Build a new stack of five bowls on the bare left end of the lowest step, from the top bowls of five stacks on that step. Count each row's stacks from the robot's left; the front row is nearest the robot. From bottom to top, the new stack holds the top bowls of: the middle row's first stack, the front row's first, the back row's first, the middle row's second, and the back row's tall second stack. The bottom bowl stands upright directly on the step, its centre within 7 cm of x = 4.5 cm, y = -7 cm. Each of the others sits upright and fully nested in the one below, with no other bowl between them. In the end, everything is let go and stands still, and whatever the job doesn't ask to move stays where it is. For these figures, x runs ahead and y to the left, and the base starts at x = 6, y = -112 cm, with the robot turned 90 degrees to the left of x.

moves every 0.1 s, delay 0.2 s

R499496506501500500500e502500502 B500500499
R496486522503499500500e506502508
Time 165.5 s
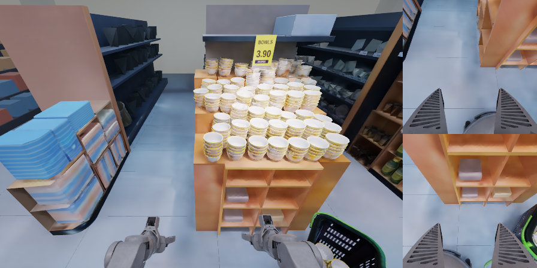C533 R567715347501586551600500498119e553611228 L452718346502587549600498499119e438611229 E500533

R491471544507497500500e513503518
R489455563510495499500e520504527
R487441576512494498500e526503536
R487429583513493497500e531500543
R489421583514492496500e536496549
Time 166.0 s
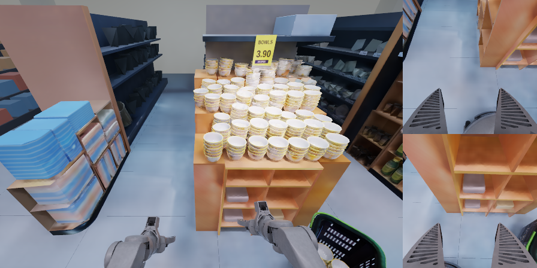C533 R563703365498581559600500503119e559612235 L452718346502587549600498499119e438611229 E500533

R492416579513492495500e539491552
R497415571512493493500e542484554
R505416563511494491500e544478554
R514421554509495490500e544472551
R524426545507497490500e543467547
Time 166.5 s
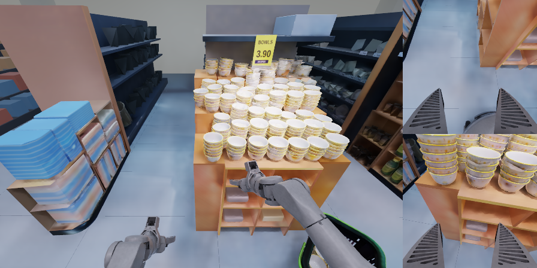C533 R555667400495568573598491515119e577608258 L452718346502587549600498499119e438611229 E500533

R531432536506499489500e541463541
R538438528505501489500e538462534
R542445521503502490500e534463527
R542453515502503491500e529465521
R537462510502504493500e524470515
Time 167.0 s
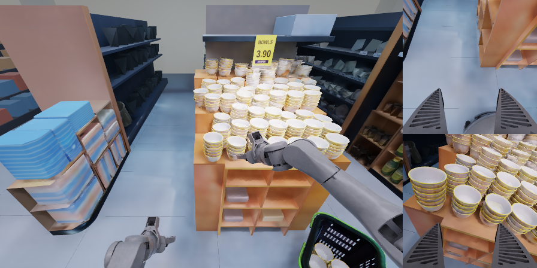C533 R566638416502562578595474518119e596593276 L452718346502587549600498499119e438611229 E500533

R530470507501503495500e518477510
R519479505501502497500e510486506
R508490502e504494503
hold
hold
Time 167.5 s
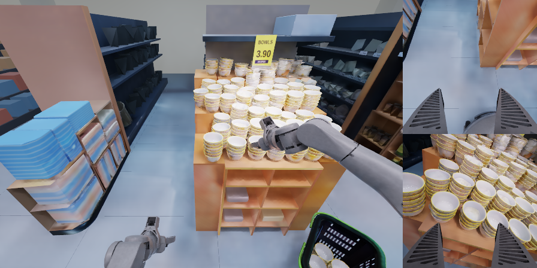C533 R580624419512561579593466513119e605582282 L452718346502587549600498499119e438611229 E500533

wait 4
B503504500
B507507500
B510511500
B513514500
B515516500
B516516500
B516517500
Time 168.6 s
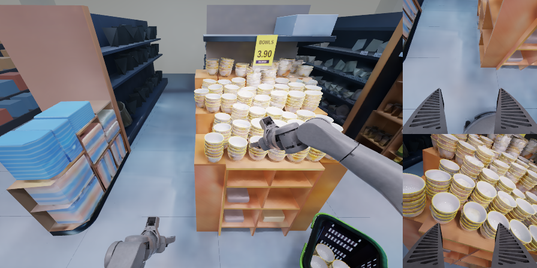C533 R580624419512561579593465513119e605581283 L451718346502587549600498499119e437611230 E500533

B516517500
B516517500
B516517500
B517516500
B517516500
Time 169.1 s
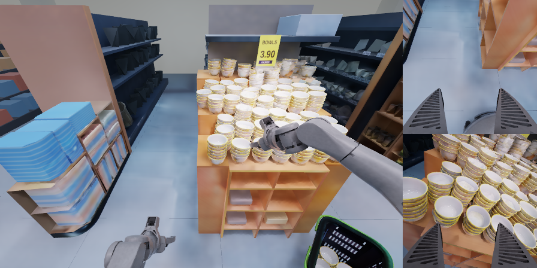C533 R579623422511561579593465514119e606580286 L452717347501587549600498501119e439610230 E500533

B517516500
B516517500
B516517500
B516517500
B516517500
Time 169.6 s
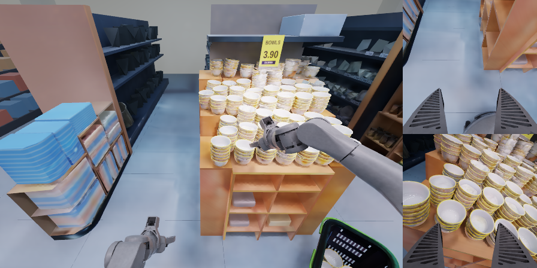C533 R578621423511561579593465514119e605579286 L451715348502587549600498500119e438608232 E500533

B516516500
B516516500
B516516500
B517517500
B517517500
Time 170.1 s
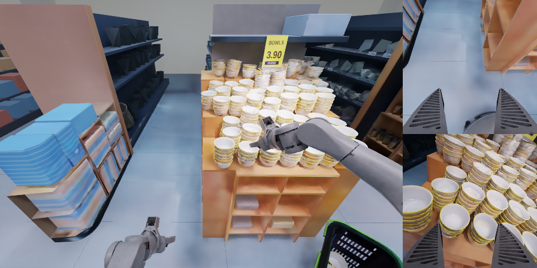C533 R579621422511561579593465513119e605579285 L451716348502587549600498500119e438609231 E500533

B517517500
B517517500
B516517500
B516516500
B516516500
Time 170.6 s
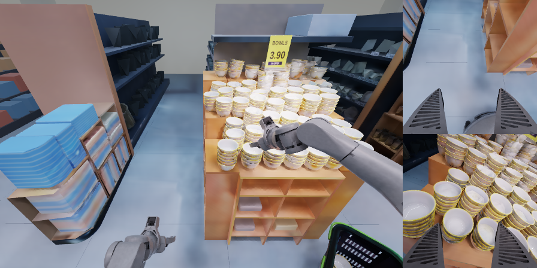C533 R578619416511561579593465514119e604577280 L450714342502587549600498500119e437607225 E500533

B516516500
B516516500
B516517500
B516517500
B516517500
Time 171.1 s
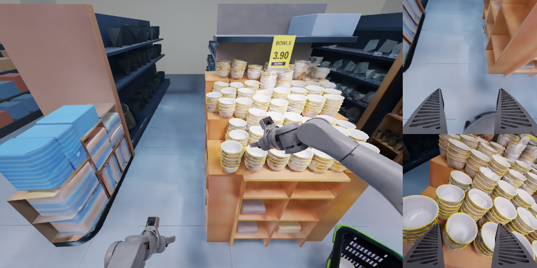C533 R577622420510561579593465515119e605580284 L450716344501587549600498501119e438609228 E500533

B517517500
B517517500
B517517500
B516517500
B516516500
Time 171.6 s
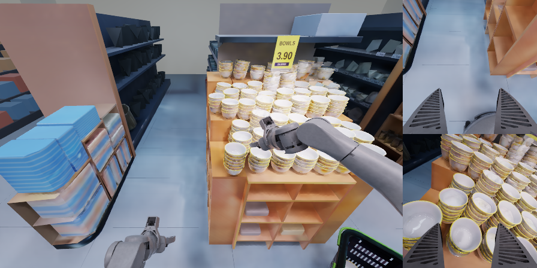C533 R581625424511561579593465514119e608583288 L454719349501587549600498501119e441613232 E500533

B516516500
B516516500
B516516500
B516517500
B516517500
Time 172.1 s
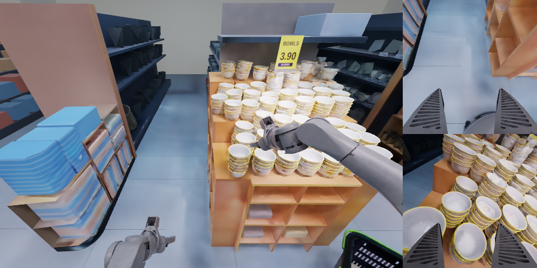C533 R577620421510561579593465515119e605578285 L450715345501587549600498502119e439608228 E500533

B517517500
B517517500
B517517500
B516517500
B516516500
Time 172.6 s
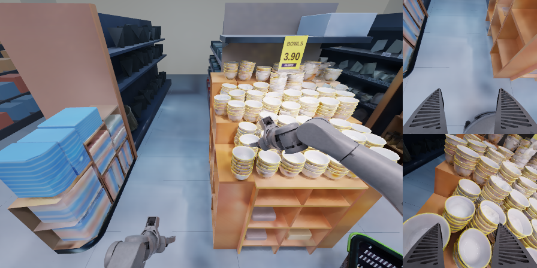C533 R582626418512561579593465513119e607583281 L454720345502587549600498499119e440613228 E500533

B516516500
B516516500
B516516500
B516517500
B517517500
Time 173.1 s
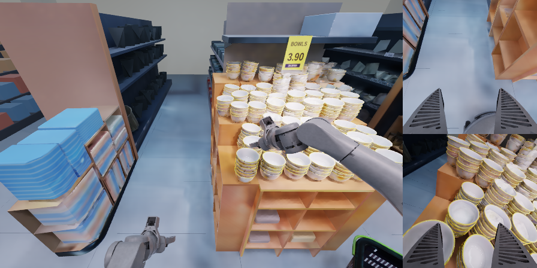C533 R579623417512561579593465512119e603581280 L450718344502587549600498499119e436611228 E500533

B517517500
B517517500
B516517500
B516517500
B516516500
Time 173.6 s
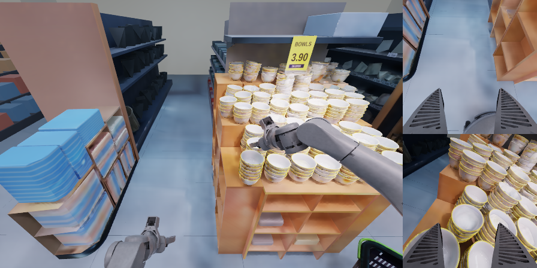C533 R581617426511561579593465514119e608574290 L454711351501587549600498501119e441604234 E500533

B516516500
B516516500
B516516500
B516517500
B517517500
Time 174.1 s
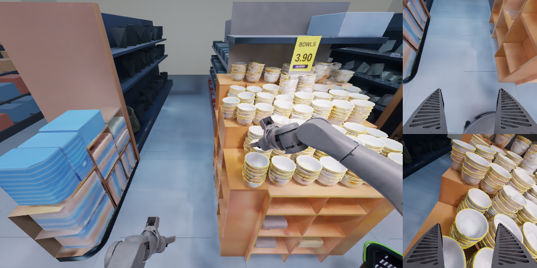C533 R584621418511561579593465513119e610579282 L457715344502587549600498500119e443608228 E500533

B517517500
B517517500
B517517500
B516517500
B516517500
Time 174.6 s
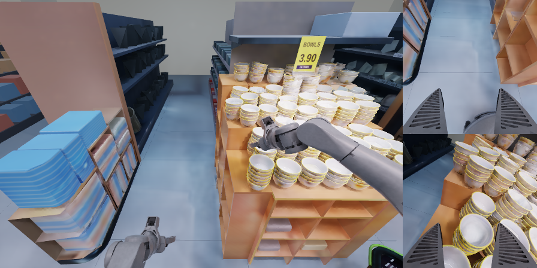C533 R575620420511561579593465514119e601578284 L447715346502587549600498500119e434608229 E500533

B516516500
B513513499
B509509500
B506506500
B504503500
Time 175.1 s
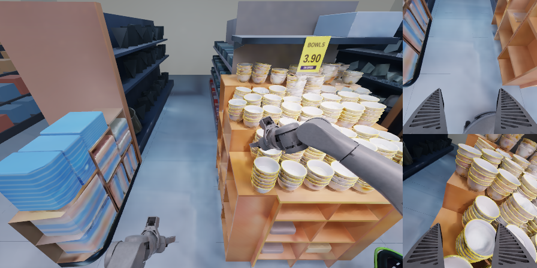C533 R576622423510561579593465515119e604580287 L449716347501587549600498501119e437610230 E500533

hold
hold
hold
R501506503500500499460
R501511505500500499460
R502509506500500500460
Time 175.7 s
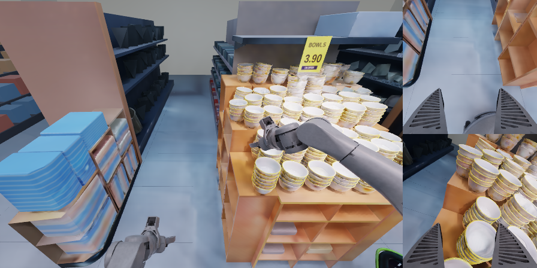C533 R579620419511561579593465513110e604577283 L451714345502587549600498500119e437607229 E500533

R502508507501500500460
R503509508501501499464
R502508506500501499486
R501508507
R502510508
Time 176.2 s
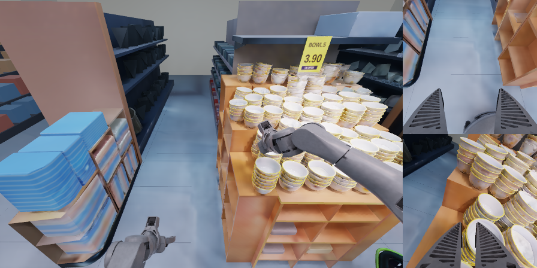C533 R579625421512561578592464514030e603578283 L451714345502587549600498500119e437607229 E500533

R502508506
R502508506
R502510508
R502509507
R503508505
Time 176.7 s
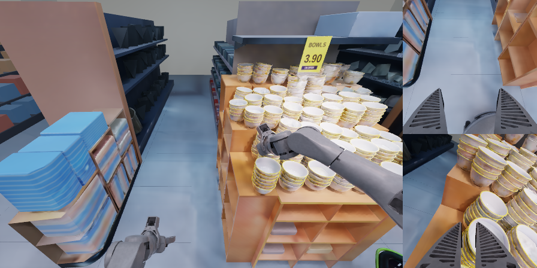C533 R580631423513561578592464514030e602579284 L451714345502587549600498500119e437607229 E500533

R504510504
R504509502
R505511501
R506513500
R506512500
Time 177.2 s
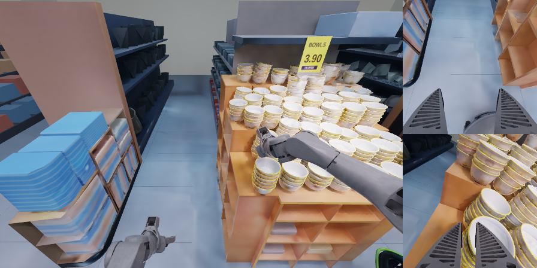C533 R581635425512561578592464513030e601580284 L451714345502587549600498500119e437607229 E500533

R504506500500500499494
R503502500500500499494
hold
hold
hold
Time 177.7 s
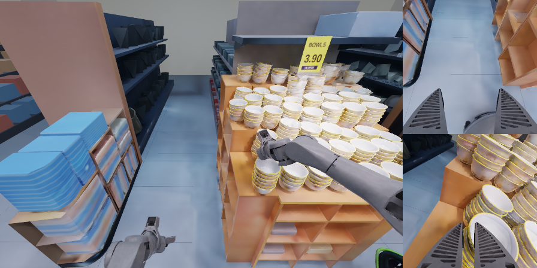C533 R582638425513561578592464514024e601580283 L451714345502587549600498500119e437607229 E500533

hold
R501501500500500500476
R500501500500500500476
R500501500500500500492
hold
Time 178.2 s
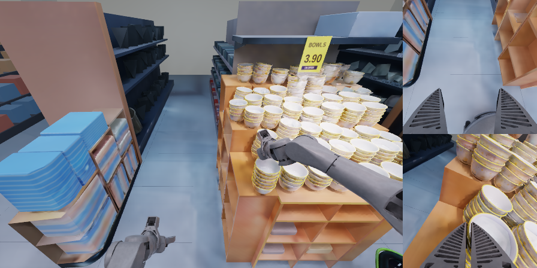C533 R582638425513561578592463514006e601580283 L451714345502587549600498500119e437607229 E500533

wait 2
R499495499
R497489499
R496485498
R496482499
R497486501
R497485501
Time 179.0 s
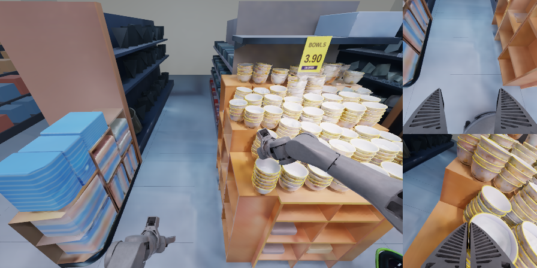C533 R582636424513561578592463514004e601580283 L451714345502587549600498500119e437607229 E500533

R496483500
R497485501
R496486501
R495484502
R494483503
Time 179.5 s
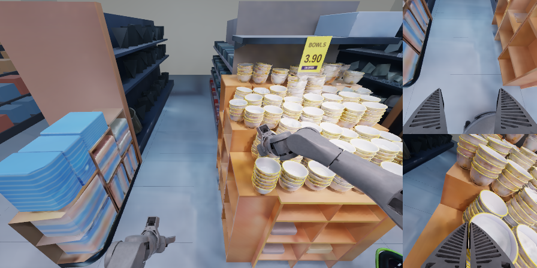C533 R581631424513561578592463514004e601579284 L451714345502587549600498500119e437607229 E500533

R491484503
R489484503
R488483503
R491486503
R495491502
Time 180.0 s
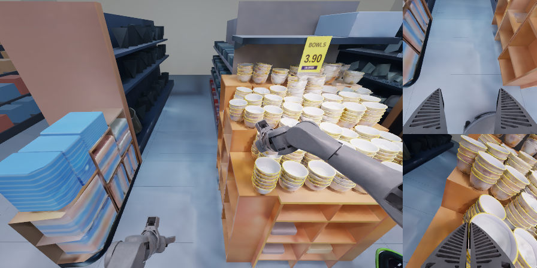C533 R578625424513562578592463514004e600578286 L451714345502587549600498500119e437607229 E500533

R497494501
R498495501
R498495501
R498496501
R498497501
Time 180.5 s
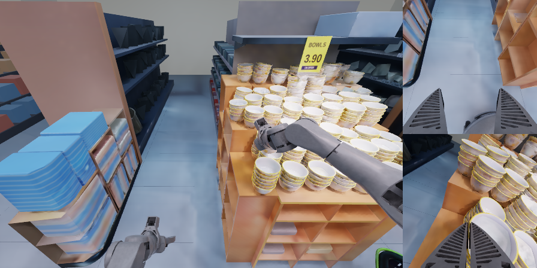C533 R577624424513561578592463514004e600577287 L451714345502587549600498500119e437607229 E500533

R499498500
hold
hold
hold
hold
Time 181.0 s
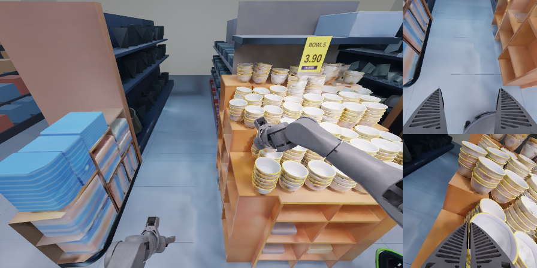C533 R576623425513561578592463514004e599578288 L451714345502587549600498500119e437607229 E500533

R496500503e496502502
R485499510502499501496e485507505
R473499519504499502496e471514507
R461505520503498503496e459518508
R452512517501498504496e451519507
R450516513500499505496e448517505
R453519507499499505496e451514502
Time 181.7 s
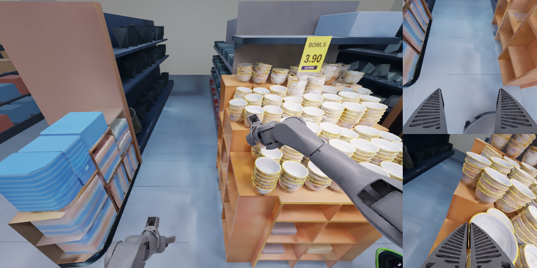C533 R566621433510557581593465513004e588582290 L451714345502587549600498500119e437607229 E500533

R461519502498499504496e459511499
R473516499498499502496e473506498
R486510498e488503498
R497504499
R502502500
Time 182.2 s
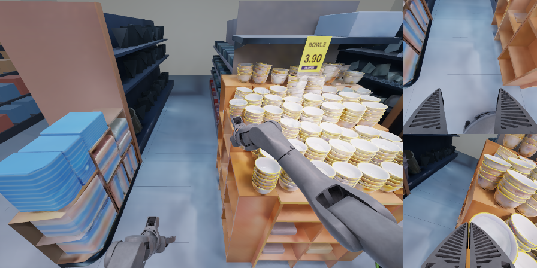C533 R549626436506558581594470515004e569587292 L451714345502587549600498500119e437607229 E500533

R502503500
R502502500
R501502500
hold
hold
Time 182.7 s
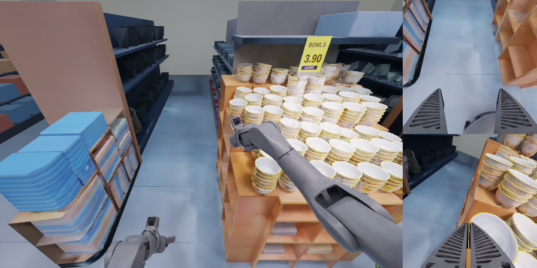C533 R549627436506559581594470515004e569587292 L451714345502587549600498500119e437607229 E500533

hold
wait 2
R499505501e499501499
R498517505500500501496e497501499
R496533508499501502496e493501500
R496545510e490501500
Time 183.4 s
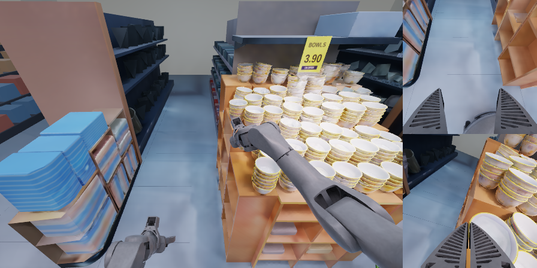C533 R549629437506559581594470514004e568587292 L451714345502587549600498500119e437607229 E500533

R498548510e488500501
R501545509e488500500
R502540507501500499496e489500500
R502531505e491500501
R502517503502499499496e495500500
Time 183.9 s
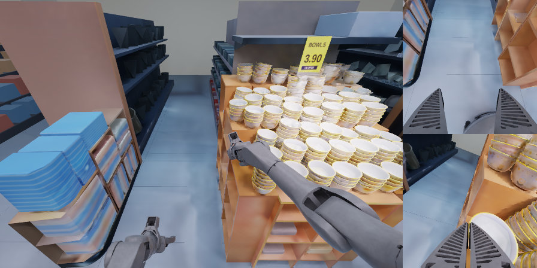C533 R549652440506560580595471514004e563588292 L451714345502587549600498500119e437607229 E500533

R501504503e498500499
hold
hold
hold
hold
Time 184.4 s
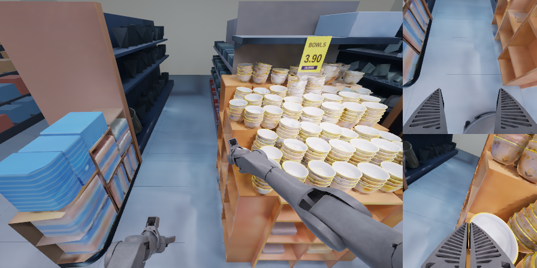C533 R549658441506558581594470514004e561587292 L451714345502587549600498500119e437607229 E500533

R499504501
R499509501
R498510502
R498505503
R499502503
R500499502500500501528
R500498502500500501528
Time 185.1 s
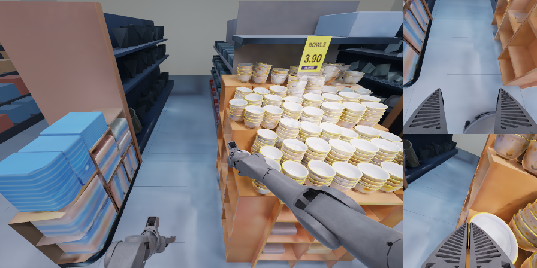C533 R549663441506559581594470515004e559587292 L451714345502587549600498500119e437607229 E500533

R500498501500500500522
hold
hold
hold
hold
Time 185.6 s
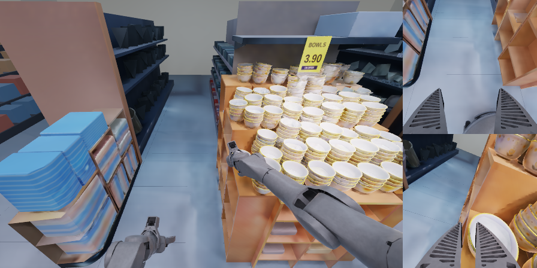C533 R549663441506558581594470515030e558587292 L451714345502587549600498500119e437607229 E500533

R499495500
R497490500
R496487499
R496488498
R497490497
R497490498
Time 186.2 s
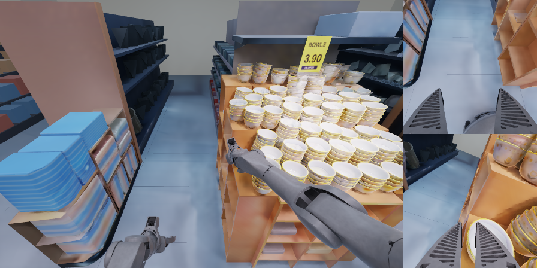C533 R547658442506558581594470515030e560587293 L451714345502587549600498500119e437607229 E500533

R498495498
R499500498
R501503498
R501503498
R500503498
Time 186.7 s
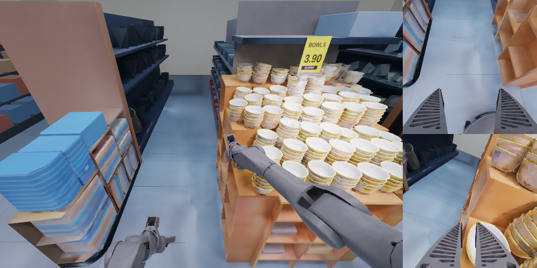C533 R546654442506558581594470515030e561587292 L451714345502587549600498500119e437607229 E500533

R499502498
hold
hold
hold
hold
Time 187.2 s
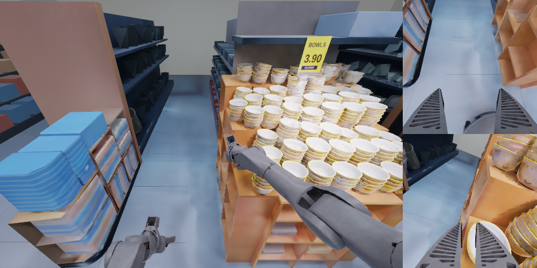C533 R546654441506558581594470515030e561587292 L451714345502587549600498500119e437607229 E500533

R499500499e500501499
R496501495499500501500e501503496
R492501489499499502500e503507491
R489500484499499503500e504512486
R490500478499499503500e506515481
R493497474500499503500e507518476
R497494470e508519472
R502492467500500502500e508519470
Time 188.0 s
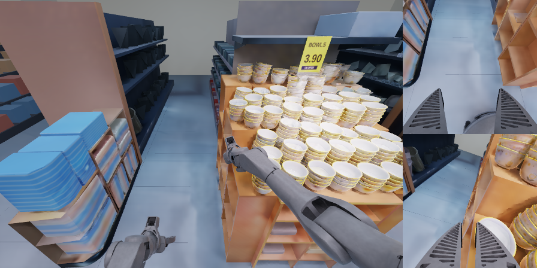C533 R542653435502559580596476516030e563592286 L451714345502587549600498500119e437607229 E500533

R507488465501501502500e509518467
R514485463e510518465
R520482461501502499500e510516464
R525479461502503498500e510514464
R527478461503503498500e510512464
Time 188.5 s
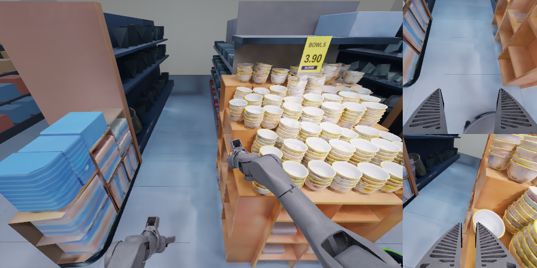C533 R545645419501558581597479514030e567600272 L451714345502587549600498500119e437607229 E500533

R529478463502503497500e510510465
R529479464502503496500e509507469
R527479468502503496500e508506472
R523483473502502497500e506504476
R518487480501502497500e504503482
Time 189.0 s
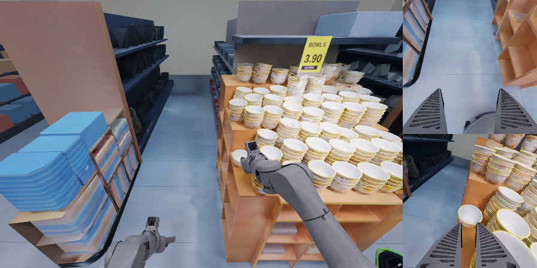C533 R558633402507554584596475508030e571605257 L451714345502587549600498500119e437607229 E500533

R510493487e503501489
R505497494e502501495
hold
hold
hold
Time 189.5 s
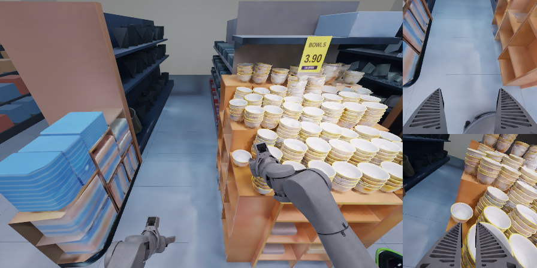C533 R565628395511553584596472505030e573606250 L451714345502587549600498500119e437607229 E500533

hold
R501505500501500500500
R501512499
R501511499
R502511500501500499500
R504512501
R503511500
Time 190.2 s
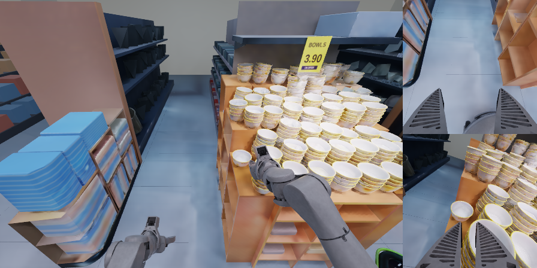C533 R565631394511552585596472505030e574606248 L451714345502587549600498500119e437607229 E500533

R503511500
R503512501e509499495
R503510500e509499496
R501505500501500500494
R498502500501500500494
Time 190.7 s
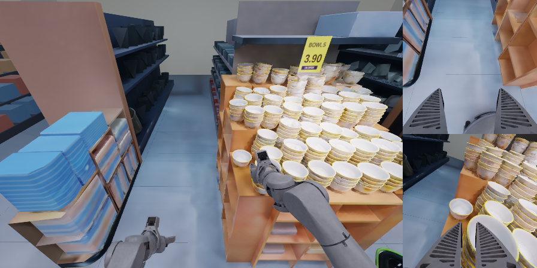C533 R567636394512551585596471504030e576606245 L451714345502587549600498500119e437607229 E500533

R498502500500500500495
hold
hold
hold
R499500501500499500476
